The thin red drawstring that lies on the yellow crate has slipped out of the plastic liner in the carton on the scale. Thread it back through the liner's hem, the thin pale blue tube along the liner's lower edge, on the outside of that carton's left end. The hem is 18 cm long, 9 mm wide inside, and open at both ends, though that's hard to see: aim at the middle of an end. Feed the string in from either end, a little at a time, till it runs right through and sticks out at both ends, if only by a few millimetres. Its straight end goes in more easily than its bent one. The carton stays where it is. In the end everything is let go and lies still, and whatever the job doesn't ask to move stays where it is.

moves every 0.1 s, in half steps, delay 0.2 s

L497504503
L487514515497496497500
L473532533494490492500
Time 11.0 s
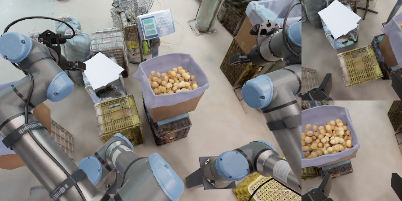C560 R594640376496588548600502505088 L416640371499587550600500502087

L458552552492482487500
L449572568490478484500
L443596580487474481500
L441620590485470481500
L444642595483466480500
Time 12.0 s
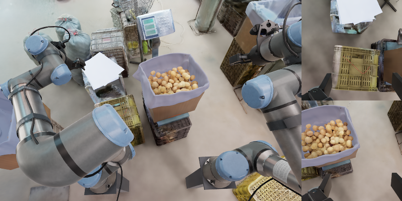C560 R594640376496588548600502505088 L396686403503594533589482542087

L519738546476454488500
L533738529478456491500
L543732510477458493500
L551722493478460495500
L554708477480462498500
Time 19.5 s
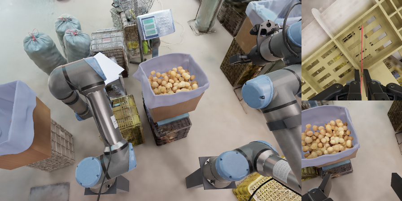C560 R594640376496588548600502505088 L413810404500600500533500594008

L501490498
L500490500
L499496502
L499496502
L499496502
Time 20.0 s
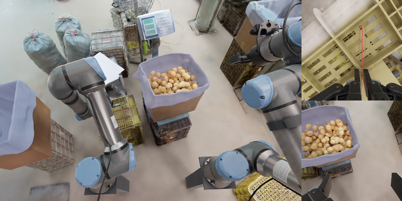C560 R594640376496588548600502505088 L413809404500600500533500594008

L499496504
L498500506
L498502506
L498502506
hold
L500504500
L501506498
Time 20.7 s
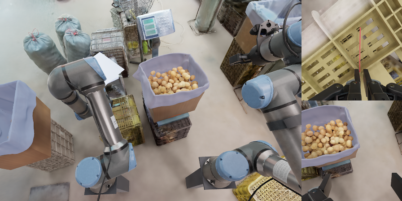C560 R594640376496588548600502505088 L413808405500600500533500594008

L501506498
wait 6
L500500500
L501502498
hold
hold
hold
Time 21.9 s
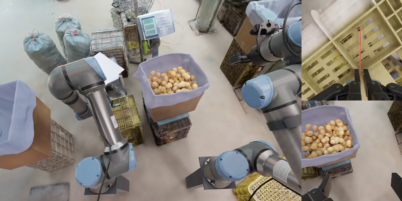C560 R594640376496588548600502505088 L413809404500600500533500594008

L503502499
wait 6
L500502500
hold
hold
hold
L500500500
hold
hold
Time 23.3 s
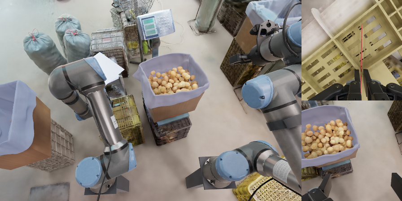C560 R594640376496588548600502505088 L413810404500600500533500594008

hold
hold
L500500500500500500492
L500500500500500500492
L500500500500500500493
hold
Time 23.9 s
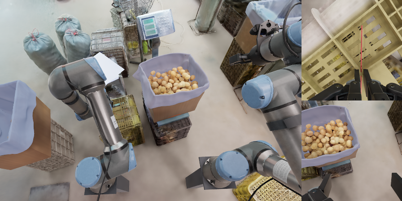C560 R594640376496588548600502505088 L413810404500600500533500594004

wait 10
L500488500
L501476503
L502466507
L501466509
L503468509
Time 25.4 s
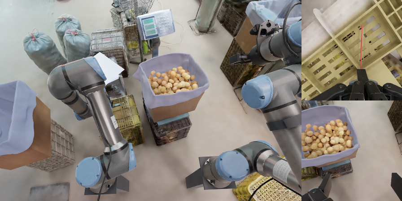C560 R594640376496588548600502505088 L413807404500600500533500594001

L503468509
L505468512
L502466513
L503468516
L503468518
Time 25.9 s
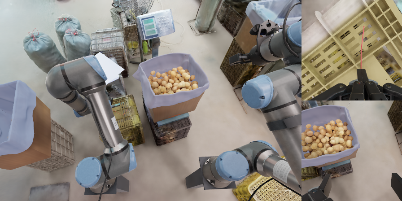C560 R594640376496588548600502505088 L414800406500600500533500594001

L502478513
L500488506
L499496504
L499498504
L499498504
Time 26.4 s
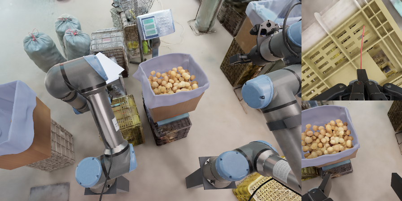C560 R594640376496588548600502505088 L415796408500600500533500594001

L499498504
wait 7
L502492501507508490500
L504486499516518478500
L505480497522524469500
L507482498522524469500
L511482497524524472500
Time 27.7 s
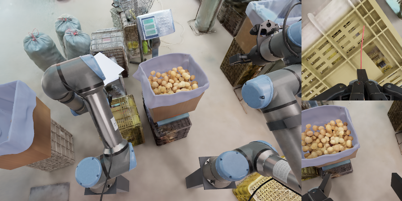C560 R594640376496588548600502505088 L415794408509599506539491592001

L513482498524524472500
L518482495522524471500
L518482497522522471500
L523484495522524471500
L525484493522524469500
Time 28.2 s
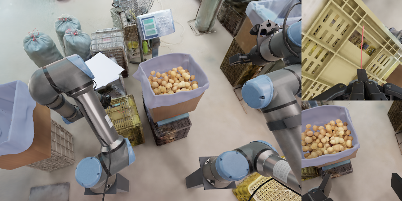C560 R594640376496588548600502505088 L418790408533592519551465579001

L530486491520524471500
L530488491520522471500
L530490491519520473500
L530490493519520475500
L530490493518518476500
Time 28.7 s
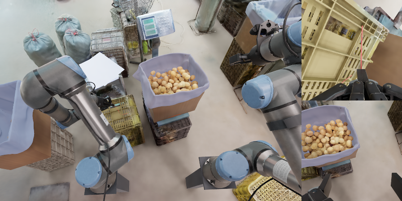C560 R594640376496588548600502505088 L424785407557578526553441561001

L530490493517518478500
L530492491516518478500
L530492493516518478500
L530494493515516480500
L530494493514514482500
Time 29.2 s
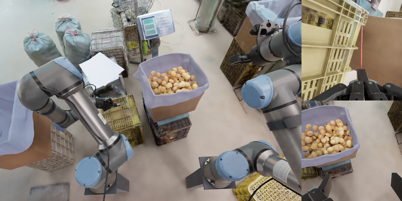C560 R594640376496588548600502505088 L431783406574563526549425544001

L521498494508508488500
L518498495508508488500
L519498493508508488500
L521498494510510489500
L519498493507508490500
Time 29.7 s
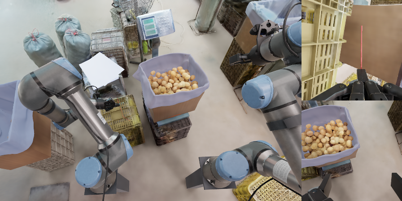C560 R594640376496588548600502505088 L436781405583551524543416532001

L518498495507508490500
L518498495506508489500
L516500495505506491500
L514500494504506493500
L512500495504504493500
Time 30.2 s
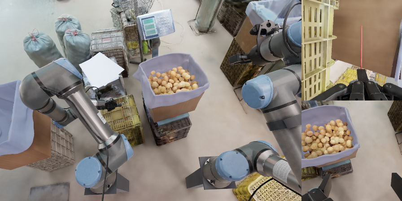C560 R594640376496588548600502505088 L440780404588543521538411524001

L511500497504504493500
L511500497504504495500
L512500495504504495500
L510502495502504494500
L508502496
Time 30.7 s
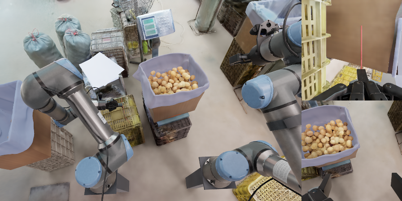C560 R594640376496588548600502505088 L443779404591538519534408519001

L507502498501502496500
L507502498
L508502496503502497500
L508502496
L508500496503504497500
